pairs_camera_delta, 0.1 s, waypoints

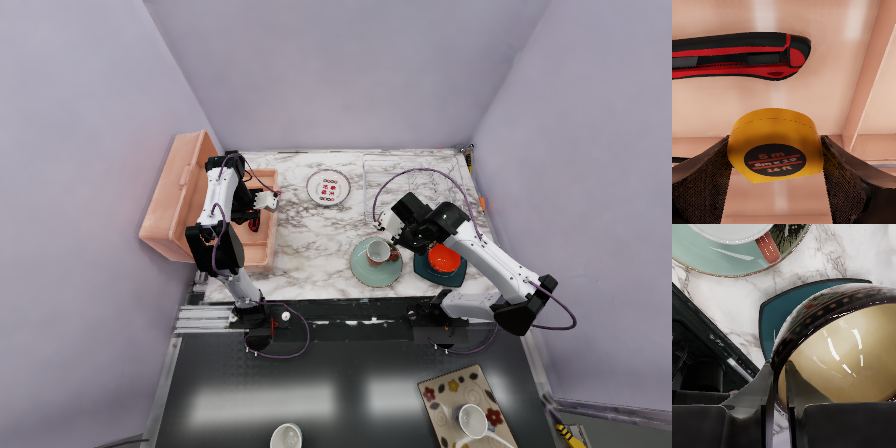R 240 75 817, -9 26 96, 44 -86 28, 7. L -325 -33 923, 7 50 86, 1 86 -50, 62. Camera 950, 0 -49 -87

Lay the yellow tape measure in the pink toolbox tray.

R: position x=+1 y=+0 z=+0 rotation rx=+0.1 ry=+0.2 rz=+0.1 grip=-7 | L: position x=-34 y=-3 z=+12 rotation rx=+0.0 ry=+1.4 rz=+2.3 grip=-12
